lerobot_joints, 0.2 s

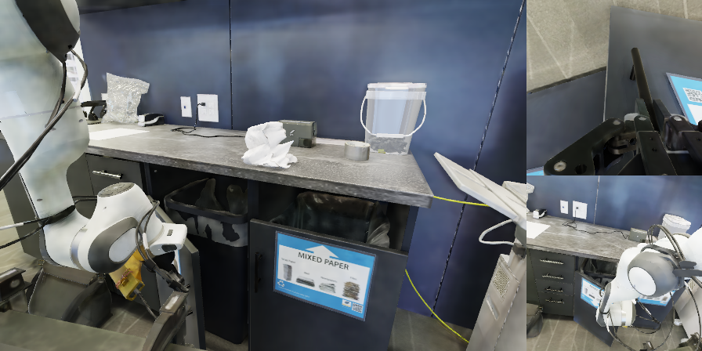R joints 36 81 -11 -99 43 191 23, 530 117 -302, 27 -16 -95, 52 85 0, 13. Camera 14 -229 226, 93 20 -32, 22 -98 2
{"j1.pos": 35.8, "j2.pos": 81.1, "j3.pos": -10.6, "j4.pos": -99.1, "j5.pos": 43.1, "j6.pos": 191.1, "j7.pos": 23.0, "grip.pos": 15}

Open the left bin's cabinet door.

{"j1.pos": 44.0, "j2.pos": 79.6, "j3.pos": -11.9, "j4.pos": -101.5, "j5.pos": 48.4, "j6.pos": 186.7, "j7.pos": 29.8, "grip.pos": 0}
